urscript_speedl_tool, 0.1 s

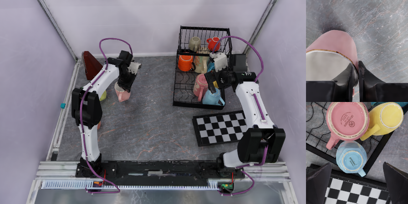R 280 761 527, -19 75 63, 90 -13 42, 87. L -179 865 571, 13 96 24, 88 -1 -47, 7. Camera 965, -4 87 49, 100 5 0

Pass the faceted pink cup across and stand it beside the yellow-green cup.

speedl(in_tool([0.003, -0.002, -0.004, -0.03, 0.00, 0.03]), a=5) # right
rq_move(1) # right
speedl(in_tool([0.000, 0.000, 0.000, 0.00, 0.00, 0.00]), a=5) # left
rq_move(255) # left
